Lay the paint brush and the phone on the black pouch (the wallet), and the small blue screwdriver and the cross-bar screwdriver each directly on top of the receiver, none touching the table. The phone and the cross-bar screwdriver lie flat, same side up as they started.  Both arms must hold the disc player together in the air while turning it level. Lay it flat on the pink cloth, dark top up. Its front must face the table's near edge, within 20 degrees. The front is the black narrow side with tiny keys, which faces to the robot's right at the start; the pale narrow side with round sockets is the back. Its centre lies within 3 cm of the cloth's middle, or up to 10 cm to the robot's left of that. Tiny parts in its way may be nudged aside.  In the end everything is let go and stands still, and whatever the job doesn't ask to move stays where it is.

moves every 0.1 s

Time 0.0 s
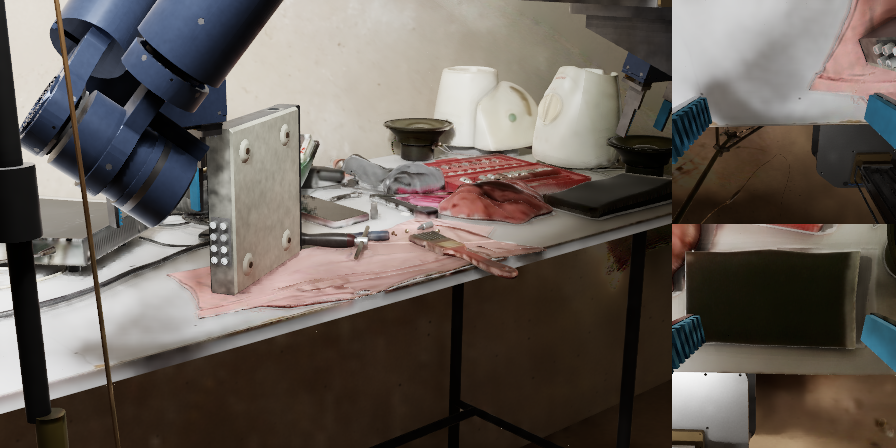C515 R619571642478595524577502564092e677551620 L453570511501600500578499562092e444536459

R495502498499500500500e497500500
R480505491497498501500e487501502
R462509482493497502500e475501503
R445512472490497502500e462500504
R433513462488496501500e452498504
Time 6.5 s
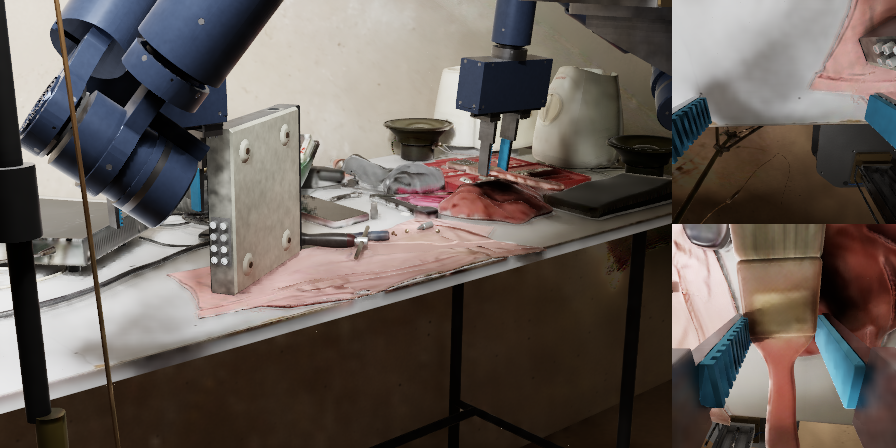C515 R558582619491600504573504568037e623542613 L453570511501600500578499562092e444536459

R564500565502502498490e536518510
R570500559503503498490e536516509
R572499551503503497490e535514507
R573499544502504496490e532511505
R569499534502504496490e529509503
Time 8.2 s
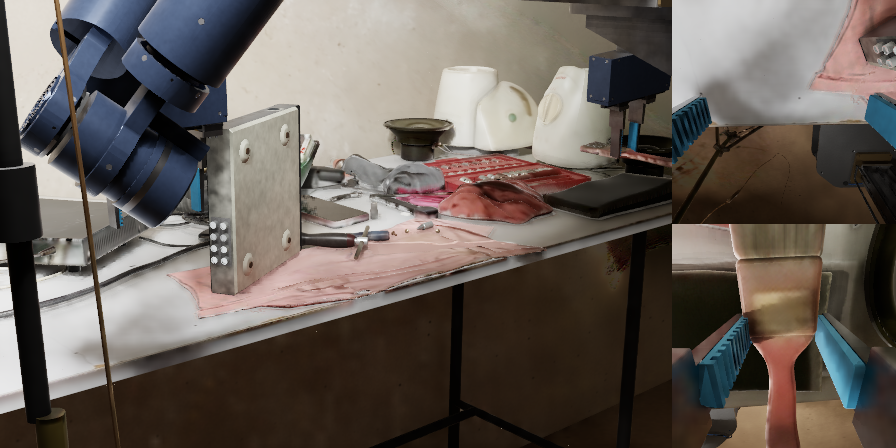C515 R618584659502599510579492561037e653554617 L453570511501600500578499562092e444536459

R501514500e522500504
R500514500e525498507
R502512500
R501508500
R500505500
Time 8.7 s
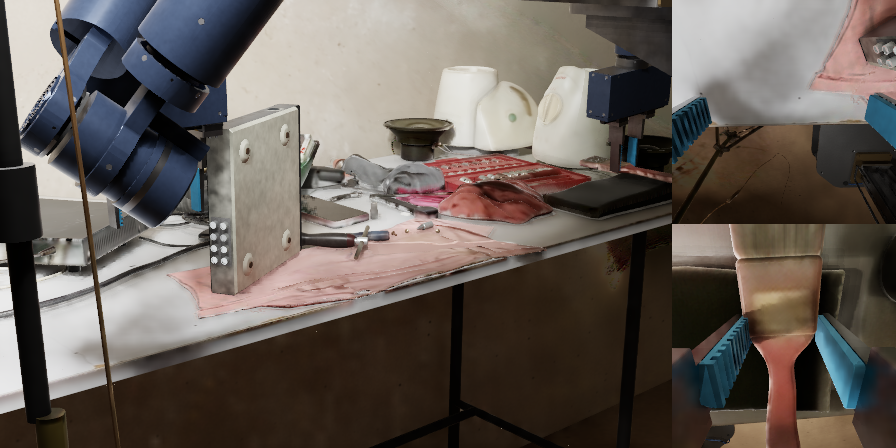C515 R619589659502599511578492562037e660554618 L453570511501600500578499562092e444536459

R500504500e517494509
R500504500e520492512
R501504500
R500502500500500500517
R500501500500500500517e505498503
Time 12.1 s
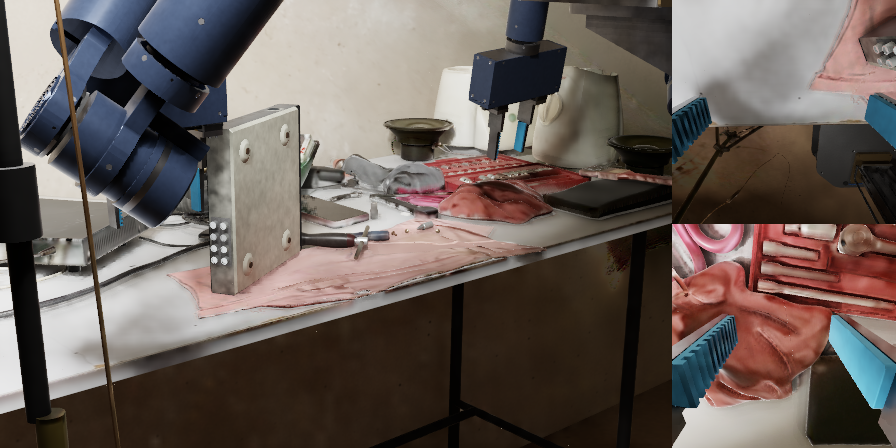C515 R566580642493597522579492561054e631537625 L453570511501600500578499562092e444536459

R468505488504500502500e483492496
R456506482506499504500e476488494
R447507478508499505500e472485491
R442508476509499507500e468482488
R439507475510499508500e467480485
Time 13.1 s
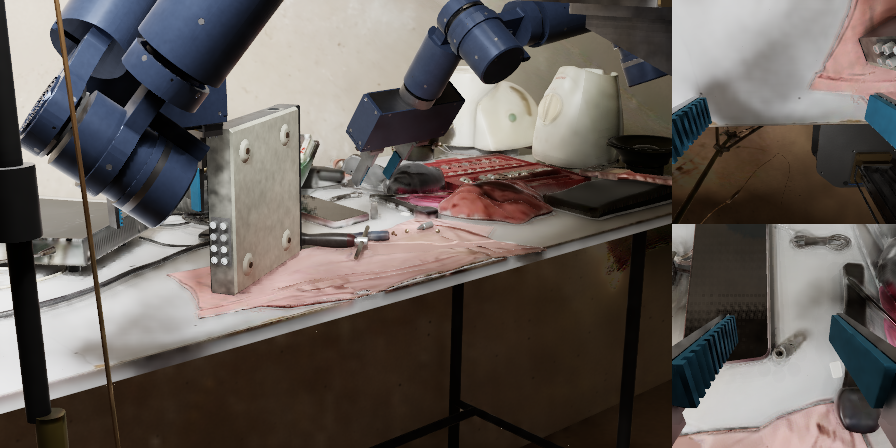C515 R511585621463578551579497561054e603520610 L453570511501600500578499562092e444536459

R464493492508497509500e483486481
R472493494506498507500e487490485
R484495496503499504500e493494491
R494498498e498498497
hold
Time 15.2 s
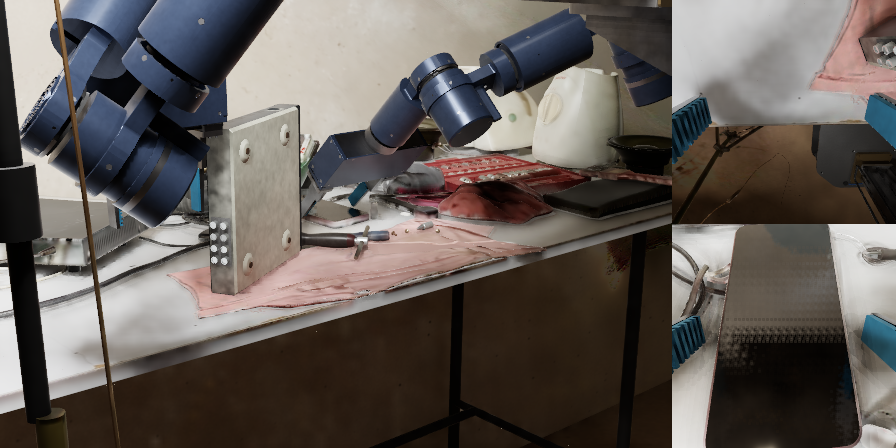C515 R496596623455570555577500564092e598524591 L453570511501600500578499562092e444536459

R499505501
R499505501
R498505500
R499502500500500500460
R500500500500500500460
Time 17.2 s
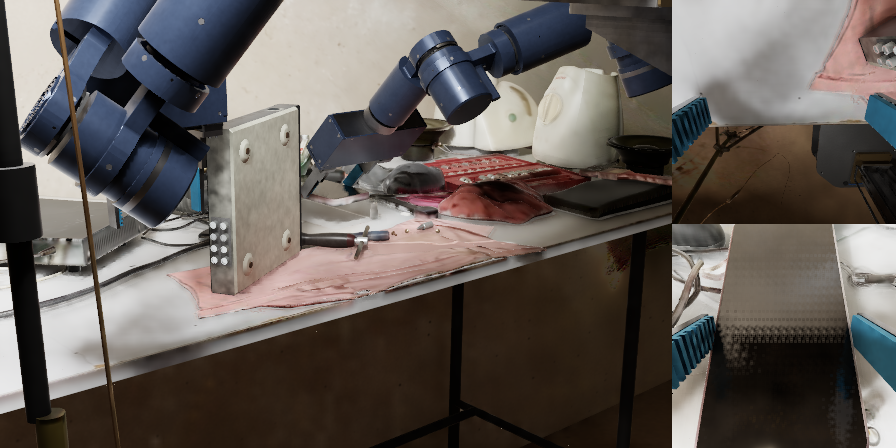C515 R496589623455571554577500564077e598522596 L453570511501600500578499562092e444536459

R499488501
R499487500
R500486500
R500488501e501502501
R500488501e501503500
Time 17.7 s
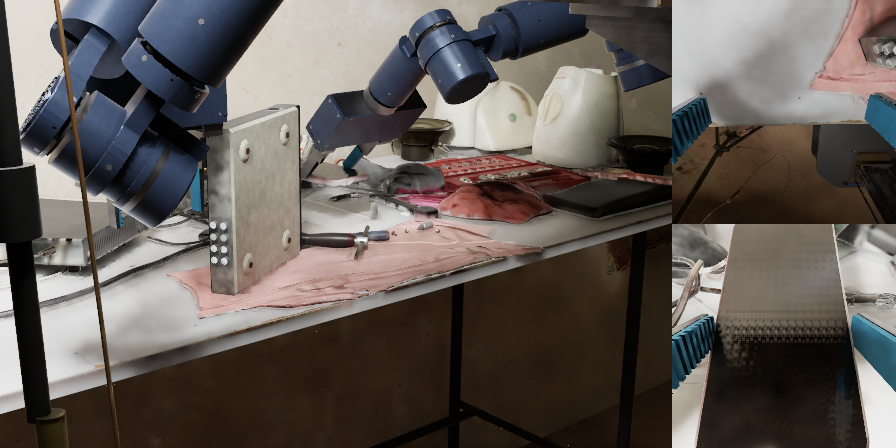C515 R496582623455571555577500564077e598520598 L453570511501600500578499562092e444536459

R500487500
R499485500
R500488501
R500488501
R500487500
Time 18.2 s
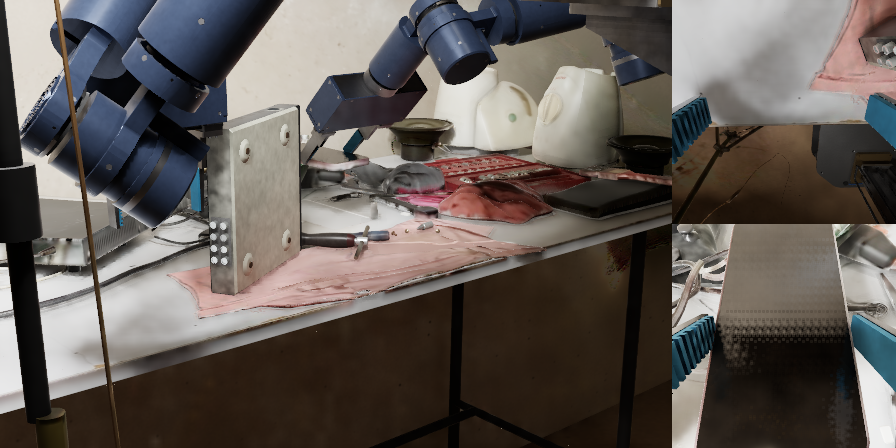C515 R496575623455571554577500564077e598518600 L453570511501600500578499562092e444536459

R500486500e500501499
R500488500e500503497
R499494500
hold
hold
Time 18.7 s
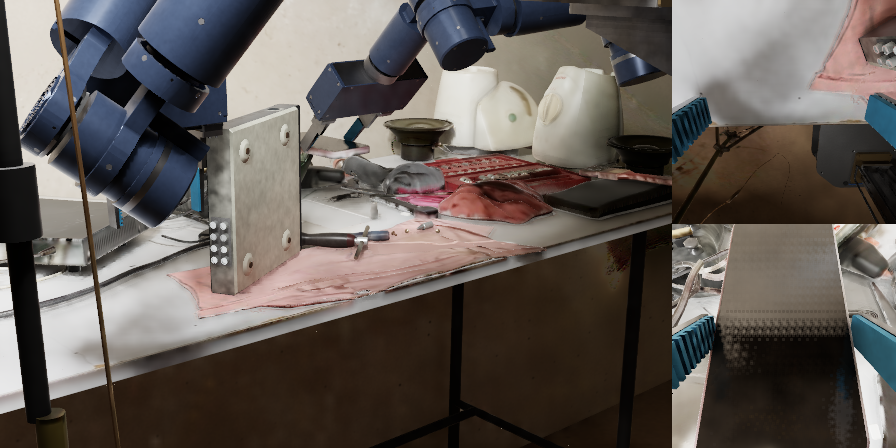C515 R496572623455571555577500564077e598519600 L453570511501600500578499562092e444536459

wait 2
R502500501e501501501
R506500503503500500490e504505503
R511500504506500500490e507510505
R516499508508500500490e511515508
R521496510509501501490e515519510
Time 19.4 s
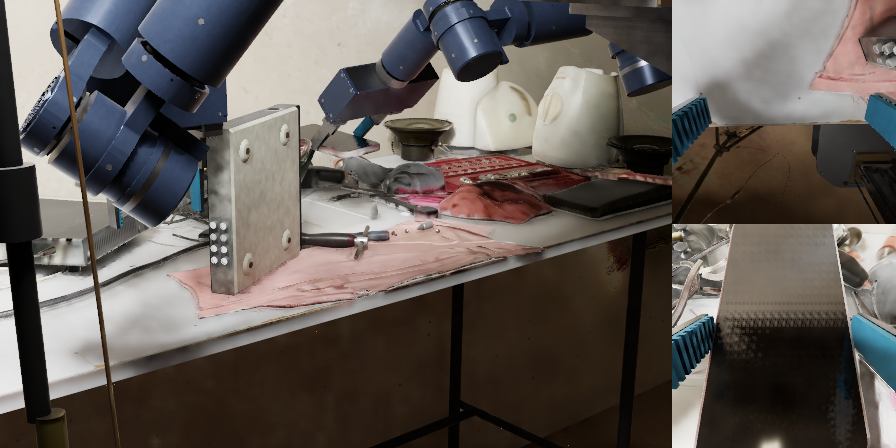C515 R501570626454565561577494564077e602524602 L453570511501600500578499562092e444536459

R527493510511502503490e519523512
R532490509512502505490e524526512
R535486506511502507490e527527511
R541482506511504509490e530528510
R546478504510505511490e531527508
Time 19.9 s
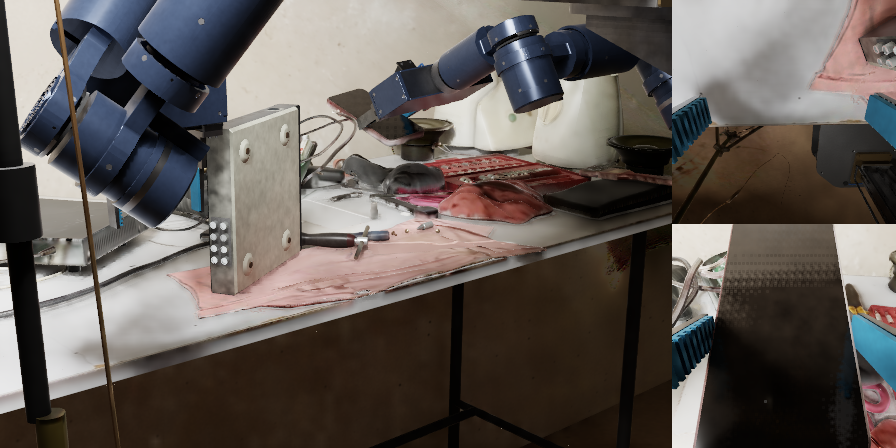C515 R520562629451544575581492558077e615537608 L453570511501600500578499562092e444536459

R551475504508506513490e535526507
R556474504506507514490e535524505
R559473503504508514490e535522504
R559475504502509514490e534519502
R557478505501509514490e532516501
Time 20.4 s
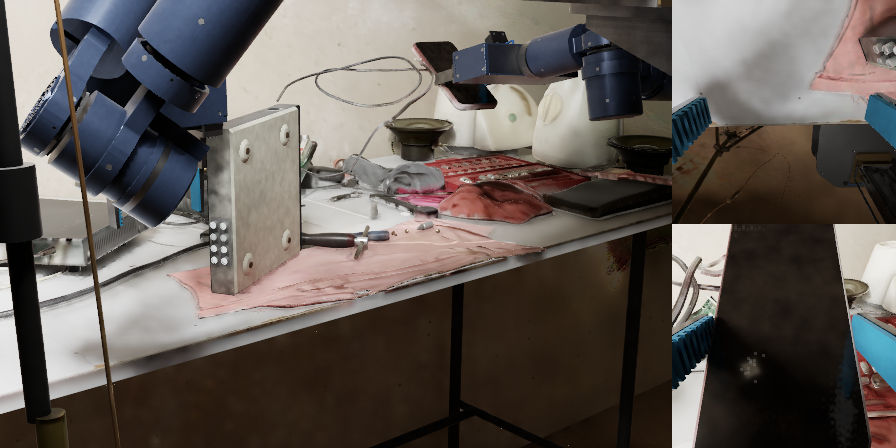C515 R550548632453525585588510546077e633549611 L453570511501600500578499562092e444536459

R553482505500508513490e529513501
R545486504499507510490e524510500
R534490503499505507490e517507499
R520494502500503505490e511504500
R507498501e504501500
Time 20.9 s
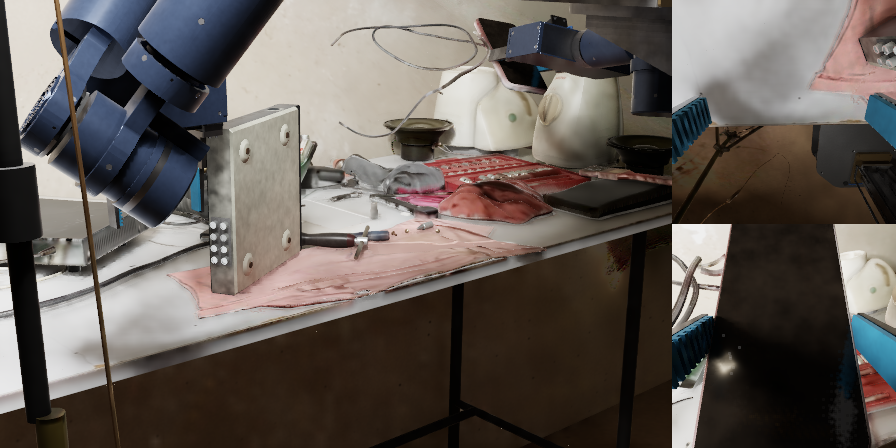C515 R567542634458519589590524537077e643553611 L453570511501600500578499562092e444536459

hold
hold
hold
hold
R505509502497501497490e504504495
R519533506490506491490e515513482
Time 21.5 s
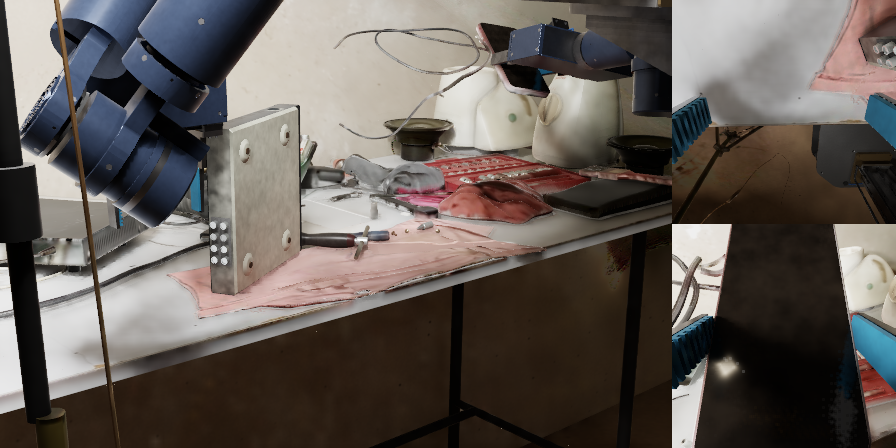C515 R570546634461524589592522534077e645555608 L453570511501600500578499562092e444536459

R539561507482511484490e527522465
R556581502476513479490e536525453
R565586495474512478490e540521450
R563575488477510481490e536514455
R544549488485507487490e523507470
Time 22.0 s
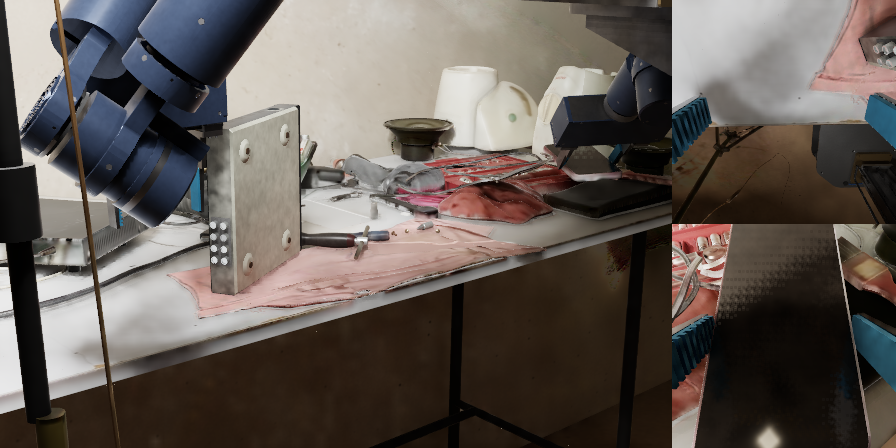C515 R599584634495565576599495511077e662564589 L453570511501600500578499562092e444536459

R518519494494503495490e509502487
R503503499
hold
hold
hold
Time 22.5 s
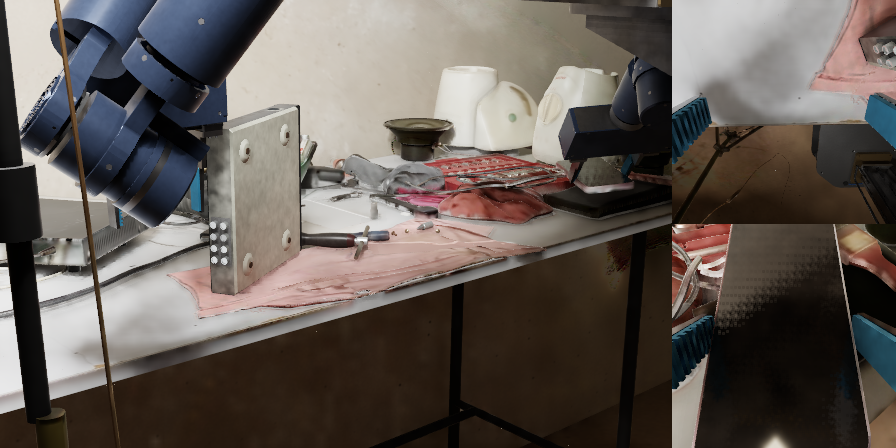C515 R602586633498567574599493509077e664565586 L453570511501600500578499562092e444536459

hold
R500506500
R500512500
R500515499
R500509500
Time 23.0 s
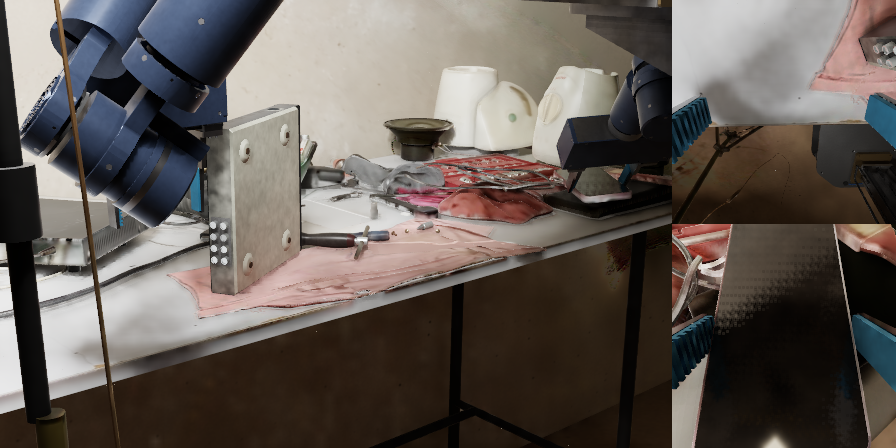C515 R601590633497567574599493510077e665565585 L453570511501600500578499562092e444536459

R501505500
R500505500
R500505500
R500504500
R500502500500500500515
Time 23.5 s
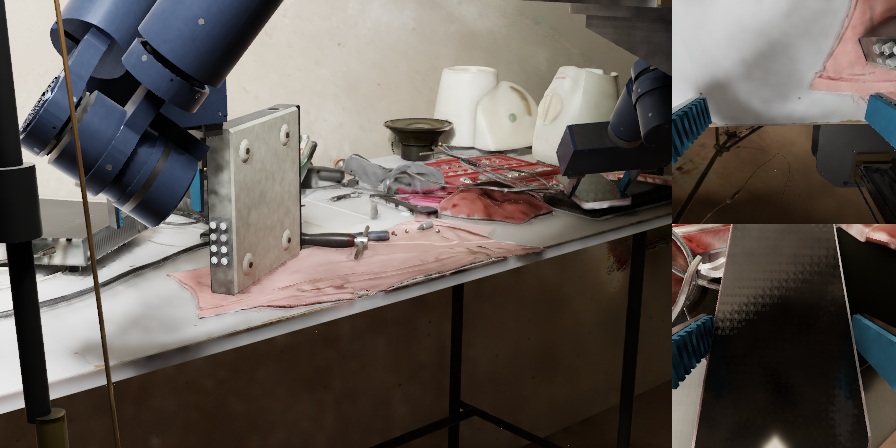C515 R601592633497567574599493510079e666565585 L453570511501600500578499562092e444536459

R500500500500500500515
R500500500500500500510
hold
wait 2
R500494500
R500488500
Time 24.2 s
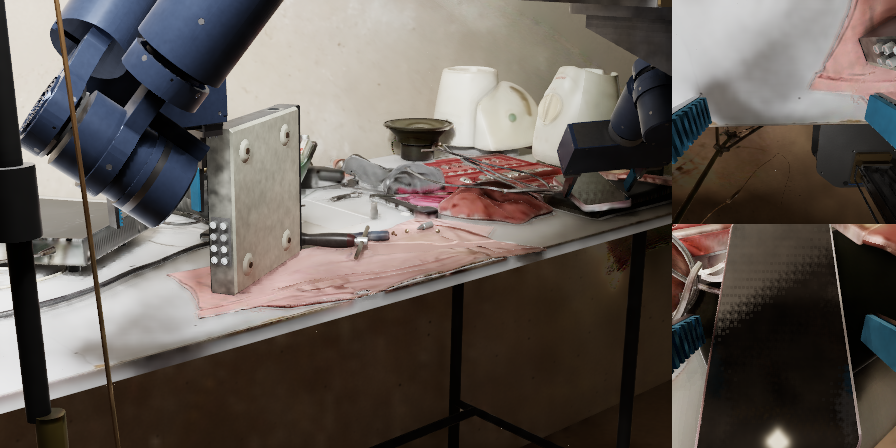C515 R601591633498567574599493510091e666565585 L453570511501600500578499562092e444536459

R500486500
R500486500
R500486500
R500486500
R500486500
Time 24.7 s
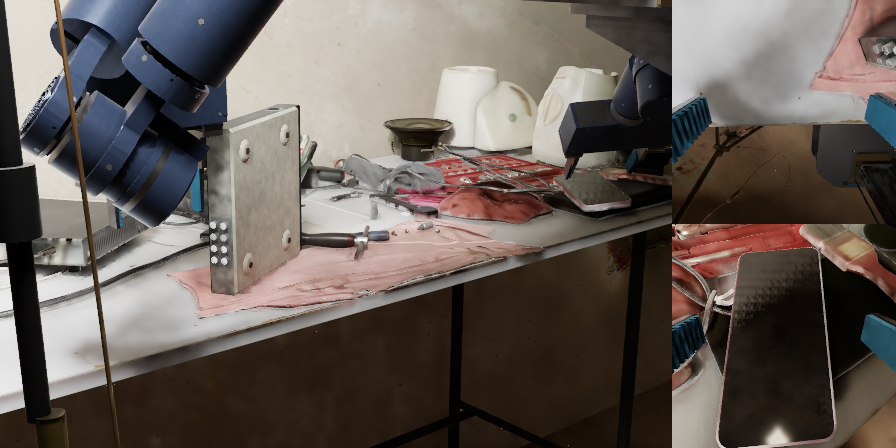C515 R601585633497567574599493510091e663565586 L453570511501600500578499562092e444536459

R500486500e492501491
R499492500e496501490
hold
hold
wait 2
L500497503500503500500e496495501
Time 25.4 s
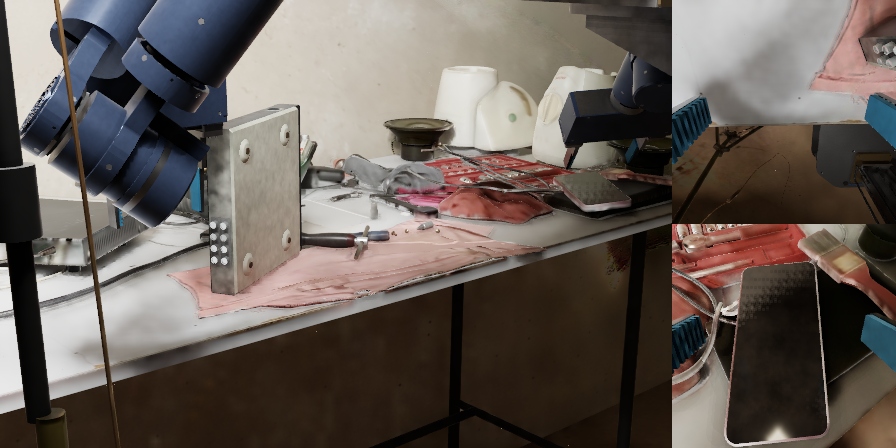C515 R601581633498567574599493510091e660565584 L453570511501600500579499562092e443534459

L499487509501512500500e487482503
L498476515503521499500e478465504
L499467516503526499500e472451502
L501463512502527499500e473442500
L502461508502525497500e477440495
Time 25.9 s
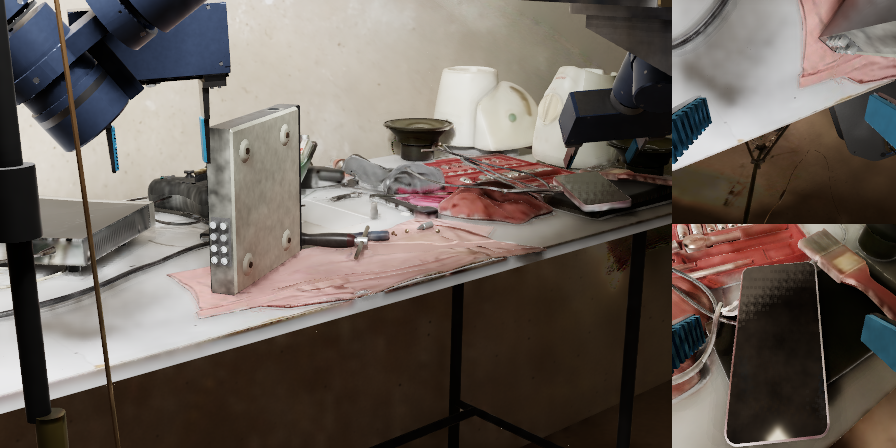C515 R601581633498567574599493510091e660565584 L453556517505600503597495523092e433514460

L503464504503521496500e483445491
L503471501503515497500e489456489
L502482499502508498500e495473493
L500493500e498489497
hold
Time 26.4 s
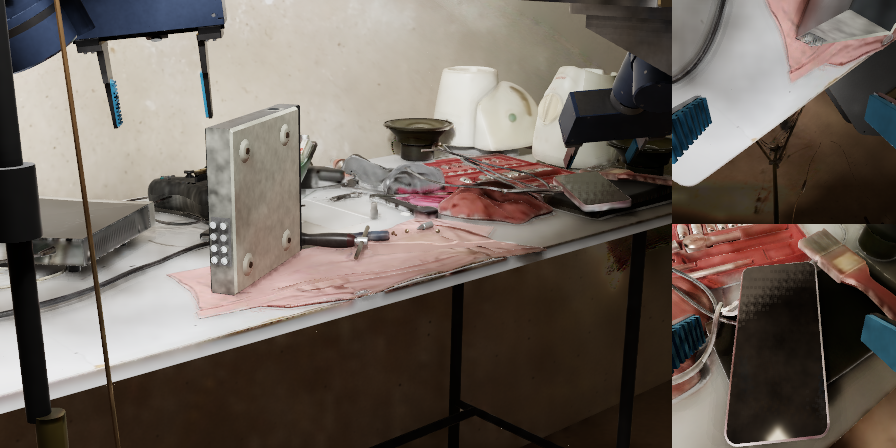C515 R601581633498567574599493510091e660565584 L454545518510599505599490503092e428498456

hold
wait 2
L510500516504506501500e501499511
L535498550513522503500e503496533
L557494572519533505500e506492549
L552493557516527504500e507491541
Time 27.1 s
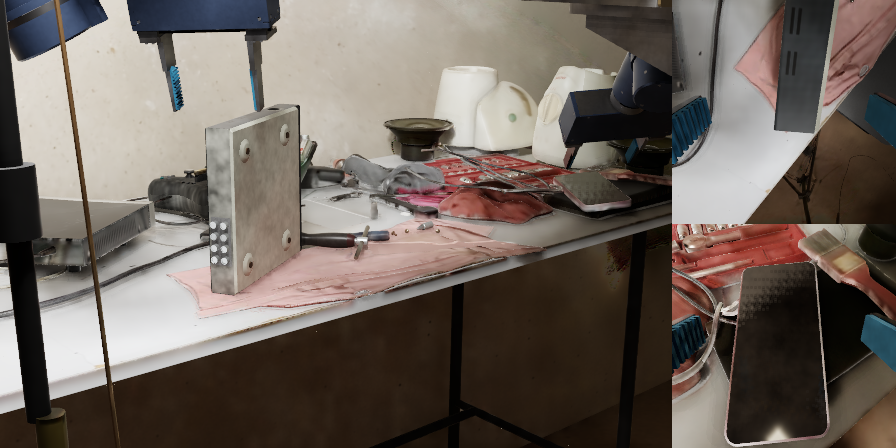C515 R601581633498567574599493510091e660565584 L470544538509597521595497470092e429496468

L524496524507512502500e504496518
L504499505502503501500
hold
hold
hold
hold
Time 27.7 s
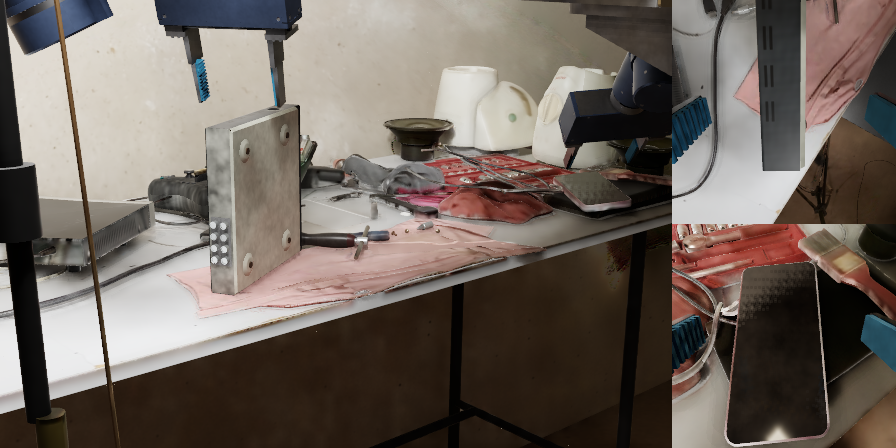C515 R601581633498567574599493510091e660565584 L473544542509597524593500464092e430496472

L500505501500500500492
L500511503500500500492
L500513503e506526506
L500513503500500500490e508531508
L502515503499500499490
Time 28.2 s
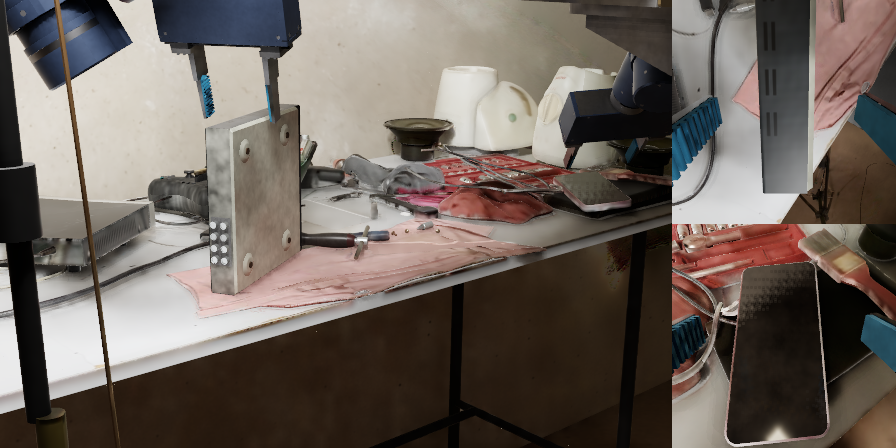C515 R601581633498567574599493510091e660565584 L473549544509597524593500464078e432504474

L501513503
L501512503500500500490
L501513503500500500491e508524504
L501511502e509525505
L502512502
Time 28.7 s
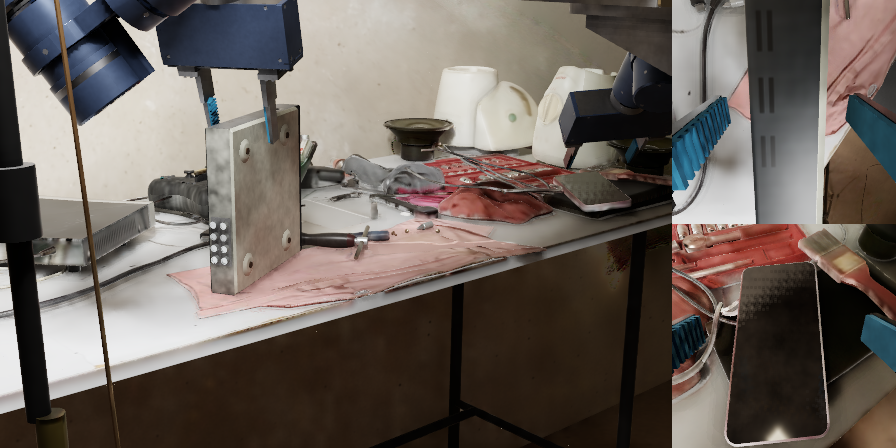C515 R601581633498567574599493510091e660565584 L473556545510597524593500464069e435513475

L501513503
L501507502
L501507501e506514502
L501510502e508518502
L501507501500500500460
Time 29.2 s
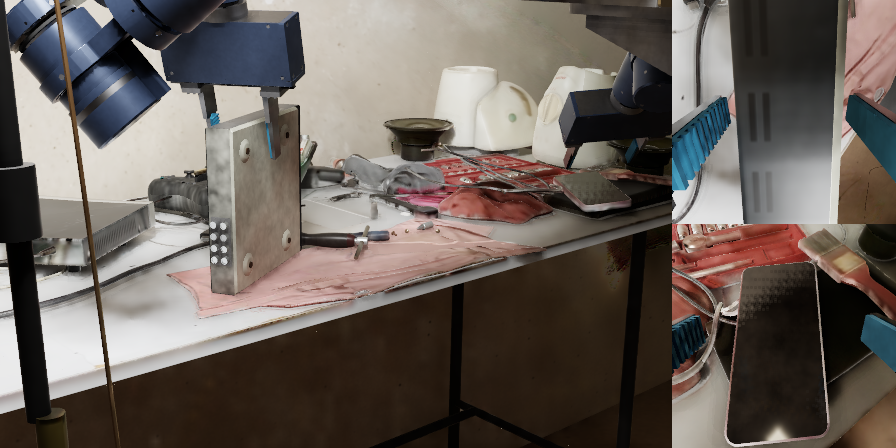C515 R601581633498567574599493510091e660565584 L474560546510597524593500464060e437518476

L501502500500500500460
L500500500500500500460
L500500500500500500466
L500500500500500500467
L500500500500500500467
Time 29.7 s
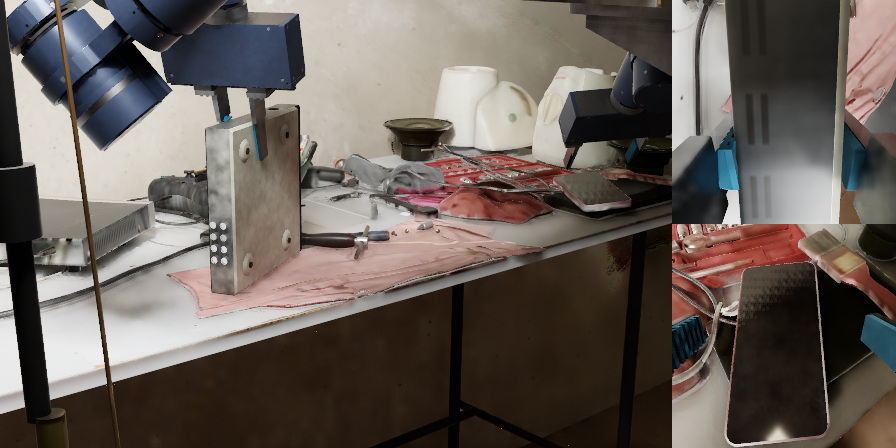C515 R601581633498567574599493510091e660565584 L474561546510597524593500464034e437518476

L500498500
L500495500
L500492500
L500491501
L495494500500506500490e500500500
L491497498500513500490e498500495
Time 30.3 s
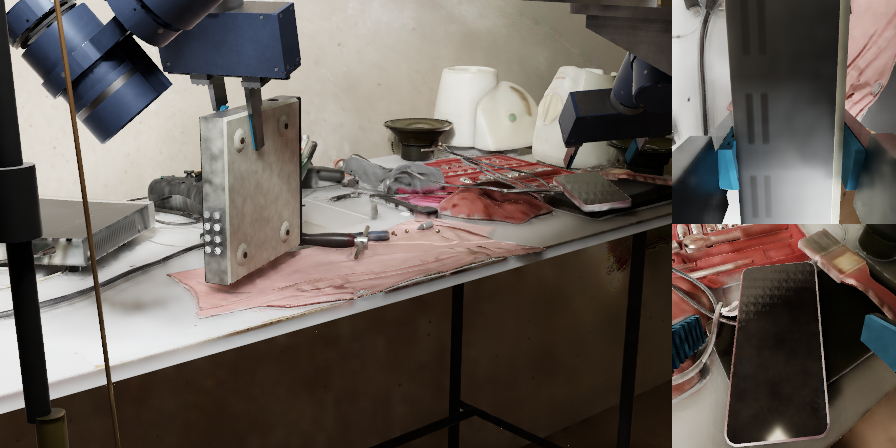C515 R601581633498567574599493510091e660565584 L473558546510597523591500460034e437517477

L490499498500515500490
L490500499500516500490
L490500499501516500490
L490499499501515499490
L490499499500515499490
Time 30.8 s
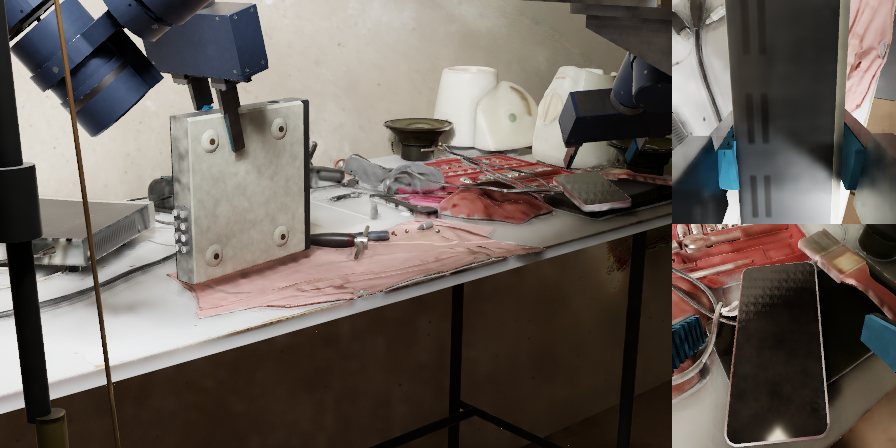C515 R601581633498567574599493510091e660565584 L467558545518597519573500431034e435515474

L491499499500516500490
L491499499500515500490
L491500499500515500490
L492499500500515500490
L492499500500515500490
